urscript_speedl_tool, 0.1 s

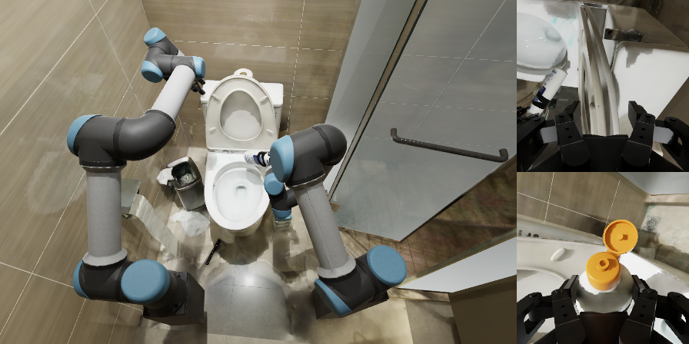R 80 1064 762, 6 57 82, 26 78 -57, 57. L -252 820 1000, 47 88 10, -10 -6 99, 56. Camera 1641, 0 84 55, 100 0 0

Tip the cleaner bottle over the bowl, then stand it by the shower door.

speedl(in_tool([-0.040, 0.006, 0.009, 0.12, -0.12, -0.01]), a=5) # right
rq_move(202) # right
speedl(in_tool([0.000, 0.000, 0.000, 0.00, 0.00, 0.00]), a=5) # left
rq_move(88) # left
